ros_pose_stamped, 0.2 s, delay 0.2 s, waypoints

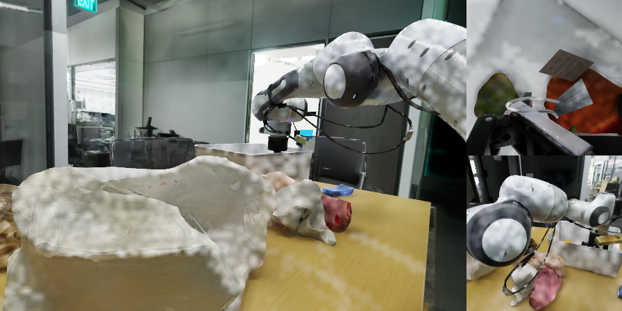R 676 -383 41, 0 0 -100, -53 85 0, 89. Camera 74 472 254, 69 -71 -12, -71 -70 6
pose: {position: {x: 0.6757, y: -0.3832, z: 0.0410}, orientation: {x: -0.277, y: 0.961, z: -0.001, w: 0.000}}
gripper: {position: 0.0886}

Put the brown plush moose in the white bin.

pose: {position: {x: 0.6759, y: -0.3832, z: 0.0659}, orientation: {x: -0.275, y: 0.961, z: -0.005, w: 0.005}}
